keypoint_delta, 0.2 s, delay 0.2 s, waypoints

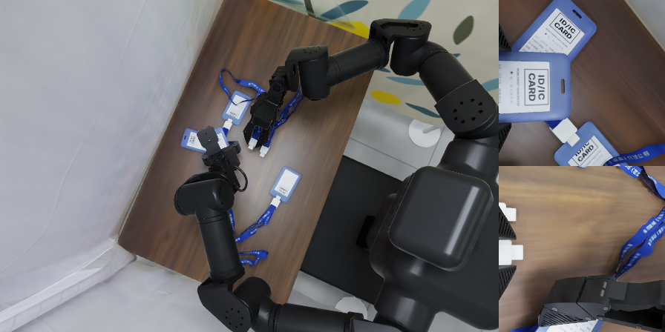R 11 1055 193, -25 82 -52, -90 0 43, 24. L -98 1049 163, -15 92 35, 92 1 39, 66. Camera 1110, 0 99 10, 100 0 0

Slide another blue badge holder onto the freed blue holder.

R499499499480502511524502490 L486505518433500480523500488
